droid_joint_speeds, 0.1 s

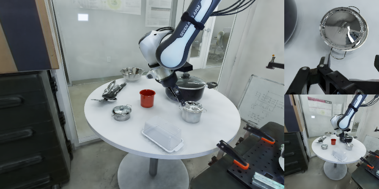R joints 16 24 -1 -126 -28 124 -26, 453 41 107, -24 -48 -84, -89 45 1, 72. Camera 34 548 449, 74 -50 -44, -55 -83 2

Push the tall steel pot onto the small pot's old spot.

[-0.04, 0.28, -0.02, 0.07, -0.03, 0.19, 0.14, 0.11]
